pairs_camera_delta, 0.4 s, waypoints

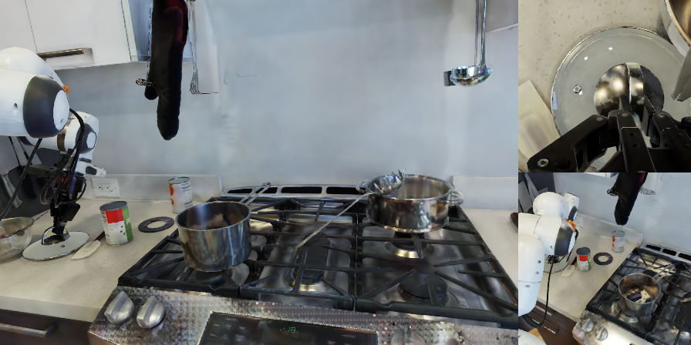R -586 166 1032, -19 98 -10, -81 -10 58, 14. Camera 441, -8 -96 -27

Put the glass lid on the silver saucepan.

position x=+51 y=-29 z=-78 rotation rx=+1.1 ry=+16.6 rz=+4.6 grip=-13
